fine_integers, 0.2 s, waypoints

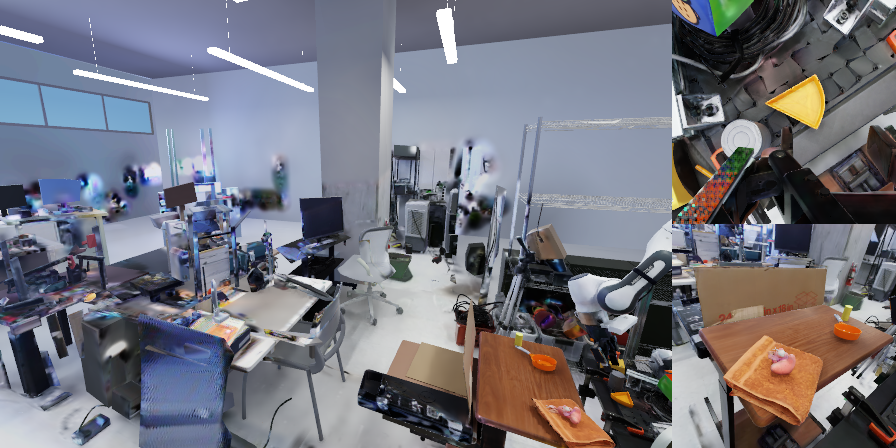R 321 -4 118, -39 15 -91, 51 85 -8, 57. Camera 747 1379 888, 46 -86 -22, -88 -47 0
32056,-381,11765,-7481,-26064,-542,5708

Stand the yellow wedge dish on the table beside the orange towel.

30179,1009,8744,-7498,-26050,-483,2791
